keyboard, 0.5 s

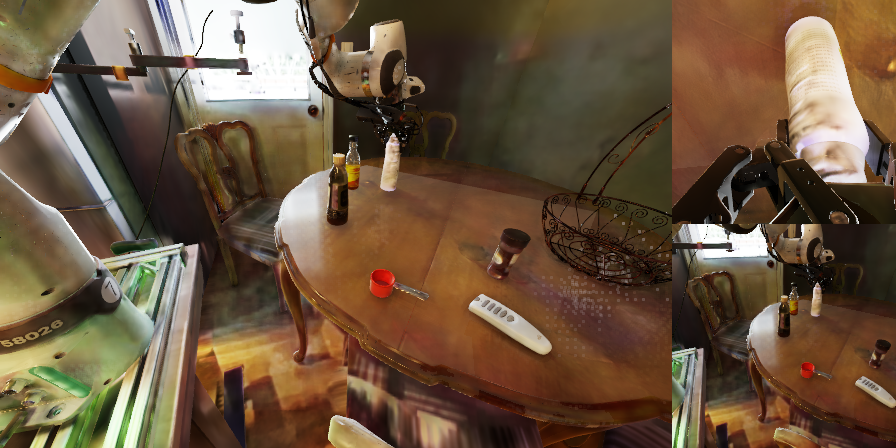R 201 230 825, 24 93 28, -76 0 65, 55. Camera 412, 1 55 84, 100 -1 0

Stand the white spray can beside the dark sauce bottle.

> a25 r5 s91 e11 x40
